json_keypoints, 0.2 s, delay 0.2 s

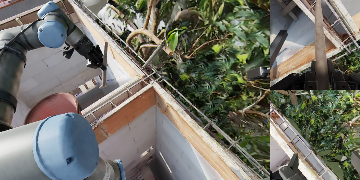R 368 -368 410, 46 -2 -89, -1 -100 2, 88. L 508 244 331, -1 -42 -91, 100 1 -2, 21. Camera 5 -4 857, 56 13 -82, 8 -99 -10
{"right": {"points": [312.1, -366.2, 516.6, 368.0, -314.6, 409.3, 367.4, -422.2, 411.3]}, "left": {"points": [509.3, 294.3, 440.4, 528.0, 244.6, 330.9, 487.1, 244.3, 331.7]}}

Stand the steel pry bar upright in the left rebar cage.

{"left": {"points": [560.3, 265.2, 384.4, 565.1, 206.8, 279.1, 545.1, 208.5, 279.2]}}
